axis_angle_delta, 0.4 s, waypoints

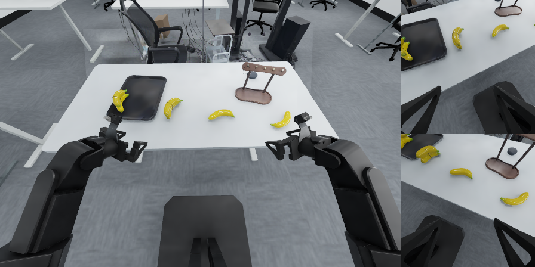R 438 -271 205, 64 30 -71, 42 -91 0, 99. L 440 270 206, 64 -30 -71, -43 -90 -1, 99. Base. Camera 217 23 626, 51 0 -86, -1 -100 0

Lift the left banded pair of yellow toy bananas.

right position: 0.0 0.0 0.0; gripper: 9.9
left position: 0.0 0.0 0.0; rotation: -0.57 -0.55 0.61 0.1
base: 2.0 0.2 0.0
